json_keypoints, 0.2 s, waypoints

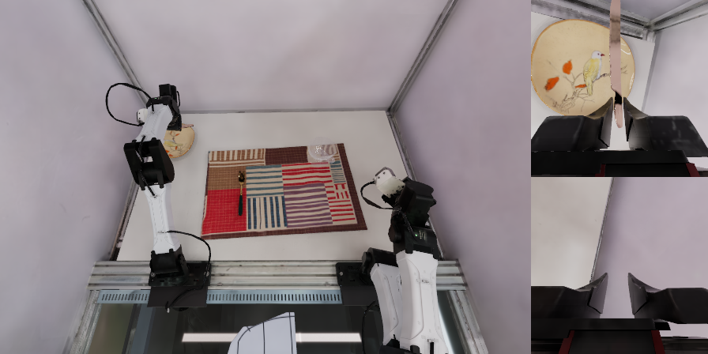R 190 -438 195, 73 -51 -47, 22 -47 85, 38. L 587 415 87, 36 49 -80, 89 7 44, 16. Camera -123 2 860, 51 3 -86, 0 -100 -3
{"right": {"points": [102.8, -377.4, 251.0, 183.5, -424.5, 170.4, 196.3, -451.7, 219.8]}, "left": {"points": [543.8, 356.8, 182.4, 602.7, 416.4, 94.7, 570.5, 413.9, 78.7]}}

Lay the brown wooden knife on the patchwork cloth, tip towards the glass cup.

{"right": {"points": [102.9, -377.2, 251.0, 183.7, -424.4, 170.6, 196.4, -451.3, 219.6]}, "left": {"points": [542.4, 357.1, 185.4, 594.8, 416.8, 94.9, 577.0, 415.4, 85.9]}}
